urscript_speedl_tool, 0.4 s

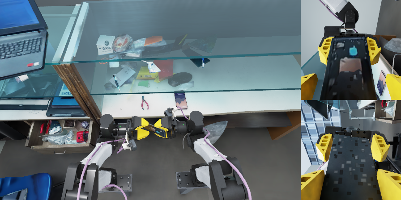R 11 759 329, -100 0 -4, 0 100 -1, 71. L -39 763 329, 100 0 2, 0 100 -4, 93. Camera 956, -2 84 54, 100 3 0

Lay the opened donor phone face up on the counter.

speedl(in_tool([0.000, 0.000, 0.000, 0.00, 0.00, 0.00]), a=5) # right
rq_move(71) # right
speedl(in_tool([0.001, 0.000, 0.001, 0.00, 0.00, 0.00]), a=5) # left
rq_move(1) # left
